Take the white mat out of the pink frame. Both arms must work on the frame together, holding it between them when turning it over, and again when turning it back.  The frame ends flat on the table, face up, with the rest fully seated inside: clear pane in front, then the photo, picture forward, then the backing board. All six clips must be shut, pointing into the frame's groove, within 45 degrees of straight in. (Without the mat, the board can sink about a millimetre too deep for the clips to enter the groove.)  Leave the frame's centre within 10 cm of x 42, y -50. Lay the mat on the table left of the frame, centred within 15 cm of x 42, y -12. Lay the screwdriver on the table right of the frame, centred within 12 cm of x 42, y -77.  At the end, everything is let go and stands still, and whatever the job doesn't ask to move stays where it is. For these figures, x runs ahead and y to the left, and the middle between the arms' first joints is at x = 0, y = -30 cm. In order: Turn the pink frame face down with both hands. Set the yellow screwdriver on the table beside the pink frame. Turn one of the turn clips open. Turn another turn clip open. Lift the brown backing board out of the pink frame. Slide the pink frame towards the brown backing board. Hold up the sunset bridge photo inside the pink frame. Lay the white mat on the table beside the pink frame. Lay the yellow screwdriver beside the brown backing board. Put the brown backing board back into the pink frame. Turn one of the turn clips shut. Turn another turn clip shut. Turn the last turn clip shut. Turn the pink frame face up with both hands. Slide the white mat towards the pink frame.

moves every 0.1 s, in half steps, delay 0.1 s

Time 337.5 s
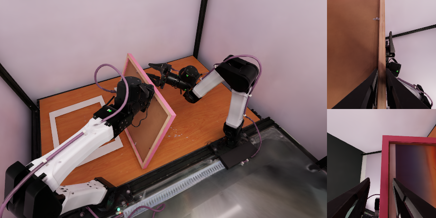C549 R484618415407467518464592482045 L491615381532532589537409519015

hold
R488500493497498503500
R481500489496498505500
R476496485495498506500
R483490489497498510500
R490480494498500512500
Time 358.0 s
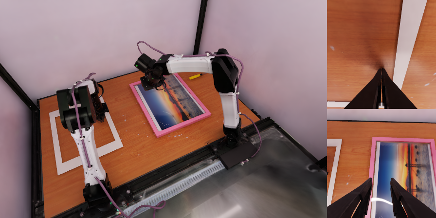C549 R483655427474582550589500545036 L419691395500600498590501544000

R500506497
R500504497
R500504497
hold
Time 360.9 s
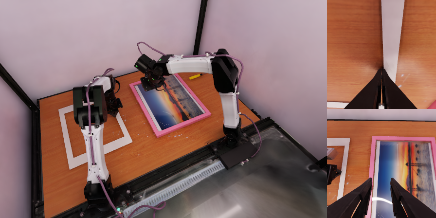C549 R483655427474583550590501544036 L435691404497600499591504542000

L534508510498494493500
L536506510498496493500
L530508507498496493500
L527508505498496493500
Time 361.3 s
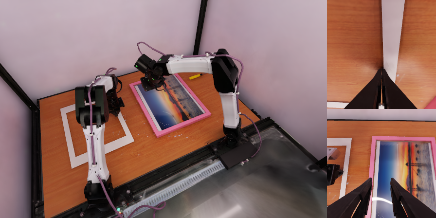C549 R483655427474583550590501544036 L437691405496600499591504542000

L522508502498496493500
L520508501498496493500
L520508501498496493500
L520508501498496493500
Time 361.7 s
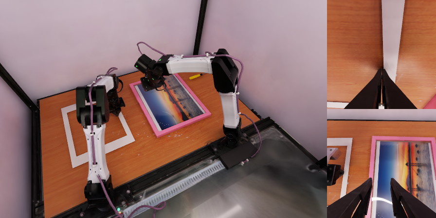C549 R483655427474583550590501544036 L438691405497600499590504543000

L517506501498496493500
L517508501498498493500
L516508500498498493500
L513506500
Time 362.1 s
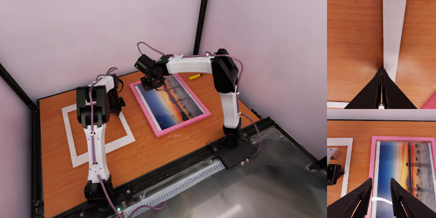C549 R483655427474583550590501544036 L438691405497600499590503544000

L513506500
L511506499
L510506498
L510506498
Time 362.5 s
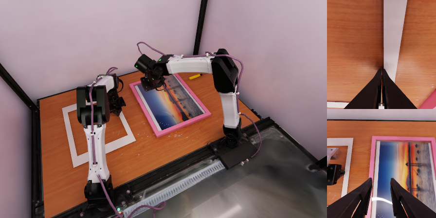C549 R483655427474583550590501544036 L439691406498600499590502544000

L508506499
L507506498
L507506498
L505506497
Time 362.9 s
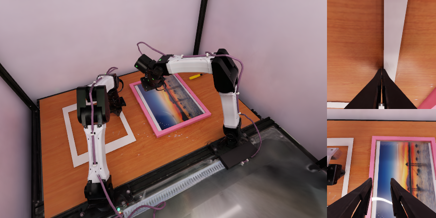C549 R483655427474583550590501544036 L439691406499600499589502545000

L505506497
L500484494
L492462491
L493432489
L489404488
L479384469509502508514
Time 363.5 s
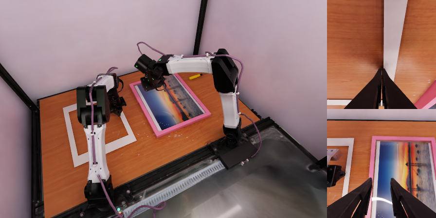C549 R483655427474583550590501544036 L441689405502600496589500545000

L473376446515500513512
L467370418521500515522
L460358420531502519512
L457362427537502521520
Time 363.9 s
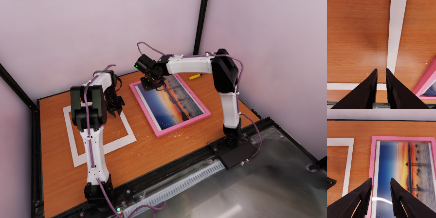C549 R483655427474583550590501544036 L442678395503600496589500545019

L453376429536502522513
L456410456527500520508
L459440481521500518500
L460464501516498516500
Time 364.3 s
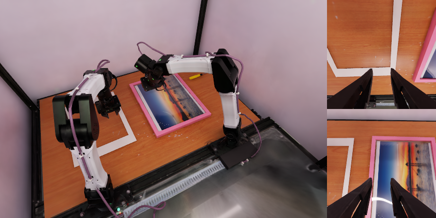C549 R483655427474583550590501544036 L441664384499600508590497543035

L462478499510498513500
L462474499510498513500
L463472500510498513500
L467472501511498512500
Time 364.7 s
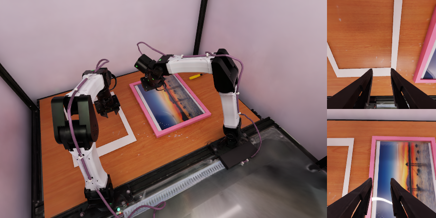C549 R483655427474583550590501544036 L440663384497600509590499543036

L479474500508500509500
L490482499506500505500
L497494500
hold
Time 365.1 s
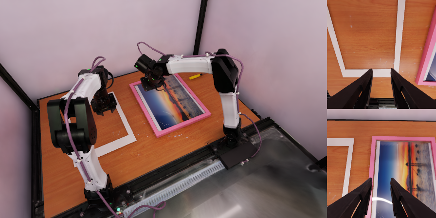C549 R483655427474583550590501544036 L436660384492599514590501544036

L502506501
L503504500
L503504500
L503504500
L503506500
L501504498
L503504500
L502504501
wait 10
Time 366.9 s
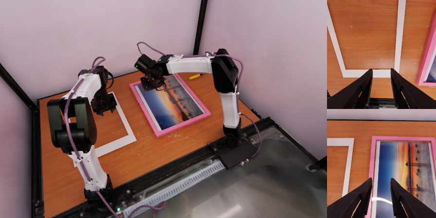C549 R483655427474583550590501544036 L436660384492599513590501544036

hold
hold
hold
hold
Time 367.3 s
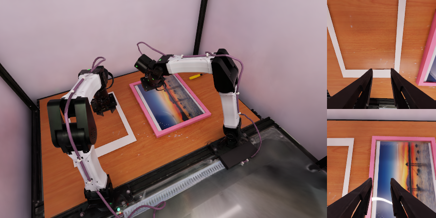C549 R483655427474583550590501544036 L436660384492599513590501544036

done
